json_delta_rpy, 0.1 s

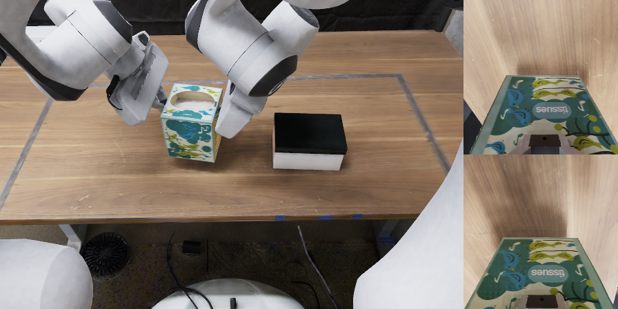R 463 2 152, 10 50 -86, -98 19 -1, 0. L 487 129 159, -8 -52 -85, 98 -17 2, 0. Camera -127 -16 695, 66 0 -76, -2 -100 -2

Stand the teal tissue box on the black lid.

{"right": {"position": {"x": 0.8, "y": -12.8, "z": 12.0}, "rotation": {"roll": 0.0, "pitch": 0.2, "yaw": 0.4}}, "left": {"position": {"x": -0.1, "y": -12.6, "z": 11.9}, "rotation": {"roll": 0.0, "pitch": 0.0, "yaw": 0.4}}}
